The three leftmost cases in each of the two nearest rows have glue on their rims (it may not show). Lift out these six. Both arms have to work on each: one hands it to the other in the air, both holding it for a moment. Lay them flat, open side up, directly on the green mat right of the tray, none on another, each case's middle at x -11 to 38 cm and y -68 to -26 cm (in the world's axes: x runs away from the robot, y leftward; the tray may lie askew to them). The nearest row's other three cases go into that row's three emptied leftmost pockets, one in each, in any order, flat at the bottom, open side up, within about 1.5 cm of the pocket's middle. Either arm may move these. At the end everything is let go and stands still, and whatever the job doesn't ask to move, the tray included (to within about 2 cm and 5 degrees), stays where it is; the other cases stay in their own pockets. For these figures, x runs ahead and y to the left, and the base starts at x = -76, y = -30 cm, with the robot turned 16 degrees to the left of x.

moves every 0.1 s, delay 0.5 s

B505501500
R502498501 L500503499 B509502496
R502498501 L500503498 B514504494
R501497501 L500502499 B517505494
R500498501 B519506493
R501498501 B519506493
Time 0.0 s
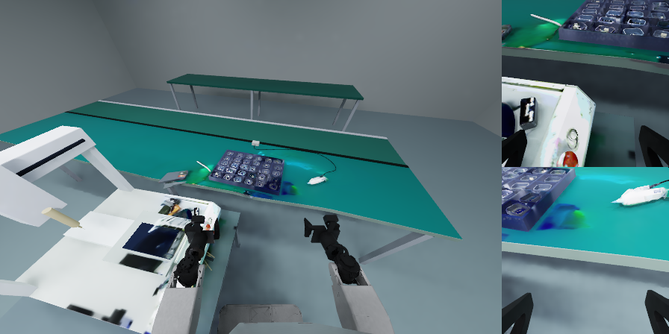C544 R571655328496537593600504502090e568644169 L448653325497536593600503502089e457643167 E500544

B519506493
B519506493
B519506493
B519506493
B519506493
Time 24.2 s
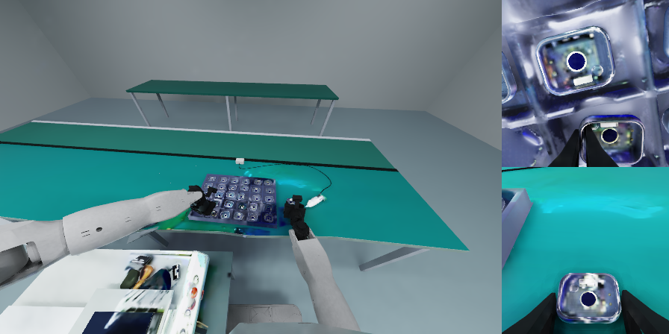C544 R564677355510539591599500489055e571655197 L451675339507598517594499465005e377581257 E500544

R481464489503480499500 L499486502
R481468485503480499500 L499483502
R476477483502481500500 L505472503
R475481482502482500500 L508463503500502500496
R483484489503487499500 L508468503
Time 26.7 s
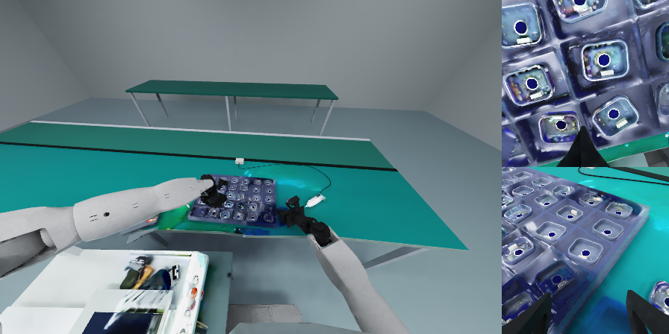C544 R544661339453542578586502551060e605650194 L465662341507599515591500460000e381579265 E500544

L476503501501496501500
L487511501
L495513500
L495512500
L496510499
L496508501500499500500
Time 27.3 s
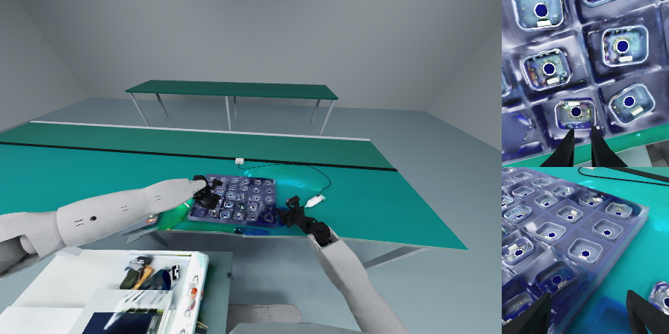C544 R544661339453542578586502551060e605650194 L458661339507599515593499463013e377577260 E500544

L496508501
L495509500
L496509500
L497506500
L498502501
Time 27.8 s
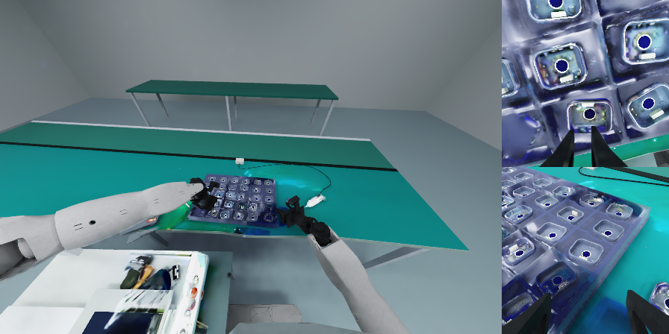C544 R544660339453542578586502551060e605650194 L455665339508598516593498464013e377578259 E500544

hold
hold
hold
hold
hold
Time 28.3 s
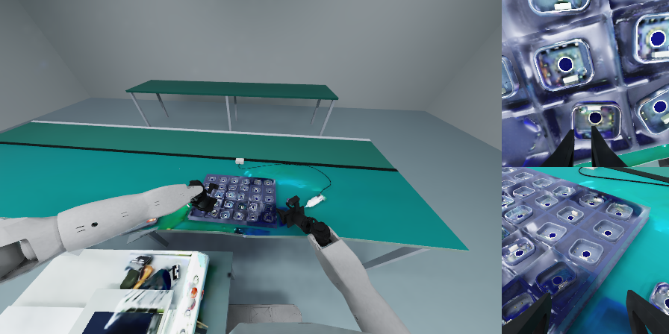C544 R544660339453542578586502551060e605650194 L453668339508598516593498464013e377579258 E500544

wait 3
L498501501501499501500
L495503502
L494503502500499501500
L496505501
L499506500
L501506499
L501506498
L500506499
L500506500
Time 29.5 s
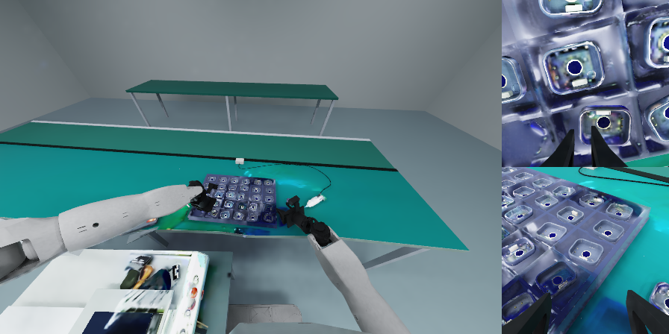C544 R544660339453542578586502551060e605650194 L452669340506598517594500466013e377579258 E500544

L500507499
L501507499
L500506499
L500503499
hold
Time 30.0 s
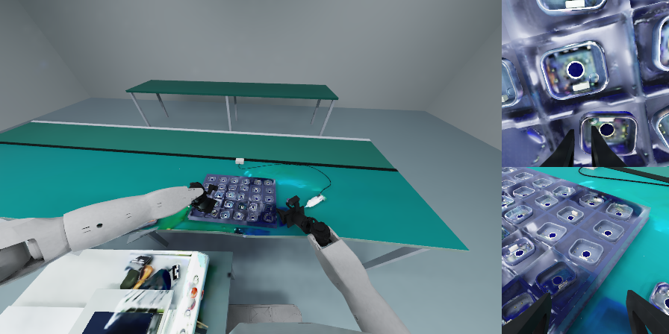C544 R544660339453542578586502551060e605650194 L452672340506598517594500466013e377580259 E500544

hold
hold
R496497497500497500500 L498500501500500500487
R491495494500494500500 L495500502500500500487
R490494492500493499500 L495499500500500500494
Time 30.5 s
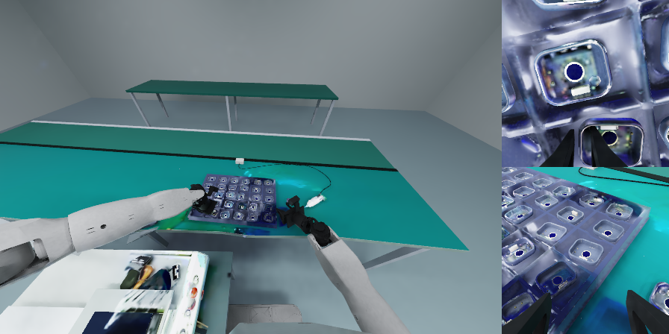C544 R544660339453542578586502551060e605650195 L452675340506598517594500466013e378581259 E500544

R490494493500493499500 L494498497500500500495
R490494493501492500500 L497494498500500500495
R490494493501492500500 L496490500
R490495493500493500500 L499486501
R489494493500493500500 L500484500
R489494494500493500500 L504472503
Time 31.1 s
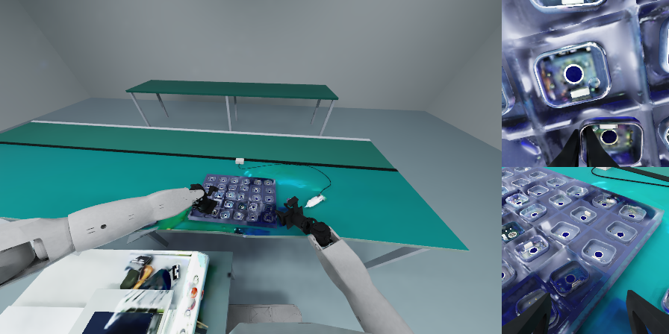C544 R541659336447542574582502557060e608649195 L452675341507598517594499465006e378581259 E500544

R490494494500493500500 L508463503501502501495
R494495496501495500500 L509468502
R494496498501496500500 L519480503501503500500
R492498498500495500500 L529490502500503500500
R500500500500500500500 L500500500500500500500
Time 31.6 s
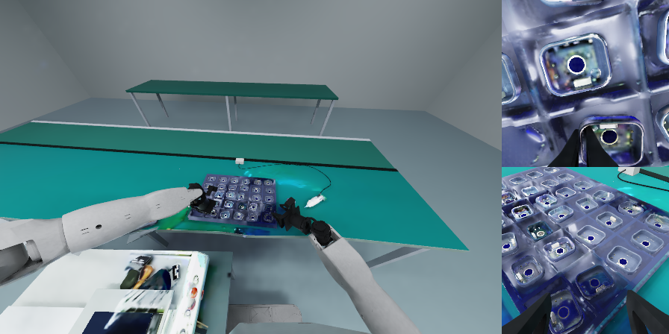C544 R535657333438541567574502567060e612648198 L451672340507598516594499466003e377580258 E500544

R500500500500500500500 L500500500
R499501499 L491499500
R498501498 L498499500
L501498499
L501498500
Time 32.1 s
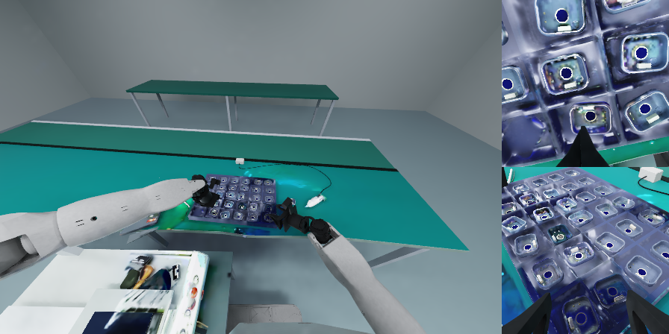C544 R531655331432540562568501573060e615647200 L458662341507598518593500463000e377578260 E500544

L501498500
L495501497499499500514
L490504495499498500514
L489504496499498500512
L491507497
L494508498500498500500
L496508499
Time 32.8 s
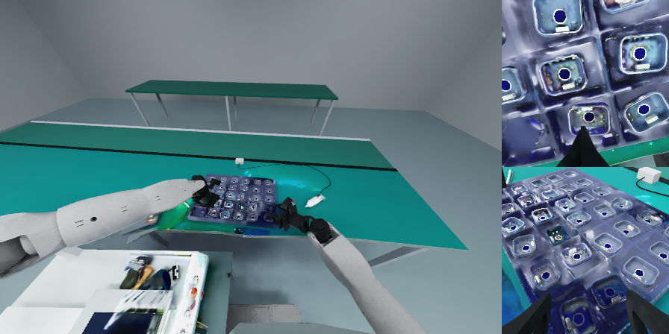C544 R531655331432540562568501573060e615647200 L456662341506598518593501464001e377578260 E500544

L496508498499498500500
L496507500
L496507501500498500500
L497506500
L498504499
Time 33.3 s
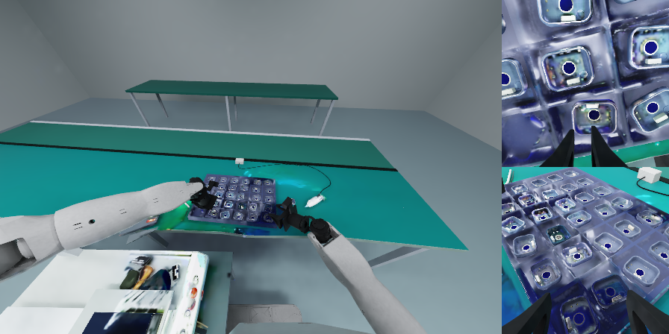C544 R531655331432540562568501573060e615647200 L454665340506598517594500467013e377578259 E500544

hold
hold
hold
L499500501
L499501501500499501500
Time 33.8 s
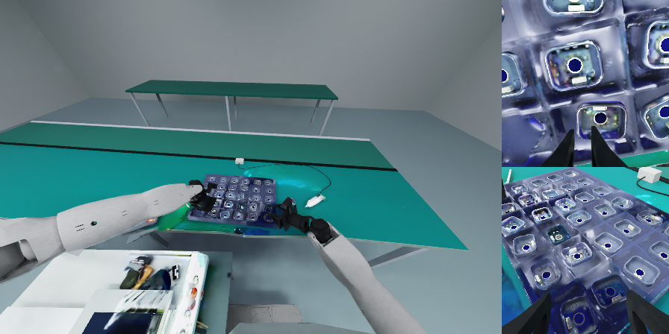C544 R531655331432540562568501573060e615647200 L452668340506598517595499469013e377579258 E500544

L499504500
L501507500
L501506499
L500506499
L501506500
L500506500
L501506499
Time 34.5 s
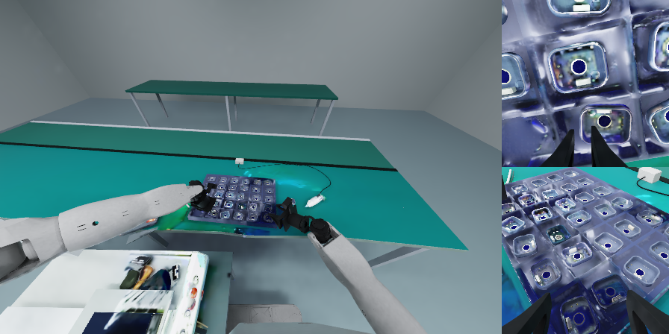C544 R531655331432540562568501573060e615647200 L452669340505598517595500470013e377579258 E500544

L501506499
L500505500
L500503499
hold
hold
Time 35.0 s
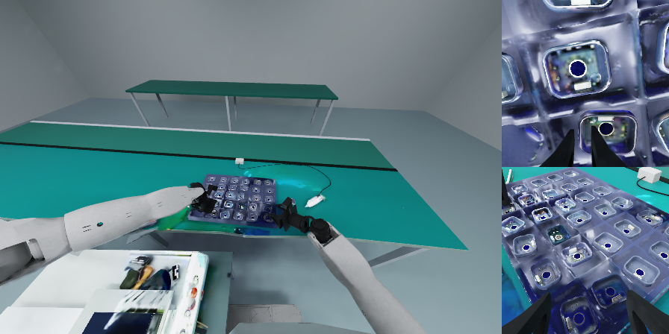C544 R531655331432540562568501573060e615647200 L452673340505598517595500470013e378581259 E500544

hold
L497500501500500499487
L495500502500500499487
L495500498
L495500496
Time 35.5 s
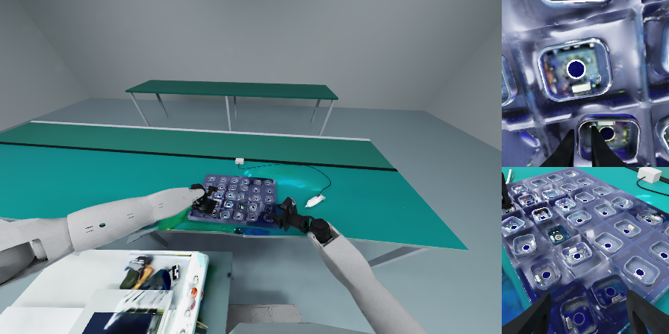C544 R531655331432540562568501573060e615647200 L452674340505598517595500470013e378581259 E500544

L497500496
L497500497
L497500497
L497500497
L497500498
